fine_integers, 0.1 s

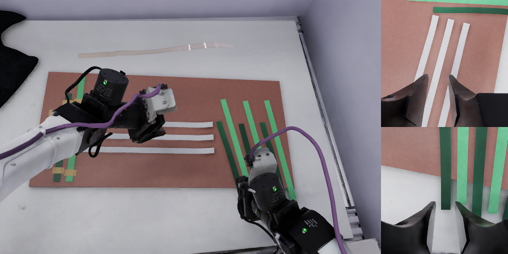R 169 -233 50, 58 10 -81, 17 -98 0, 27. L 335 -23 112, 18 -83 -53, -97 -22 2, 32. Camera 18 -1 847, 39 -12 -91, -4 -99 11
16903,-23333,4971,-29273,-2570,-9573,2665,33454,-2316,11196,18132,-14276,9868,3176

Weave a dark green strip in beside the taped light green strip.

16933,-23304,4990,-29255,-2523,-9590,2626,34168,-5742,10577,16325,-15490,9298,3184
